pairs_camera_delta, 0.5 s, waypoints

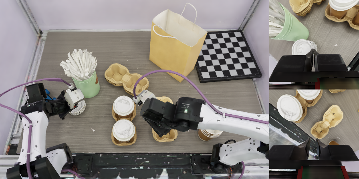R 88 137 823, -27 12 96, 71 -65 28, 24. L -250 67 934, 58 -15 80, 50 84 -20, 3. Camera 951, -1 -49 -87

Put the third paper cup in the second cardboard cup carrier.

R: position x=+158 y=-22 z=-15 rotation rx=+7.3 ry=+7.8 rz=+19.2 grip=-1 | L: grip=-1
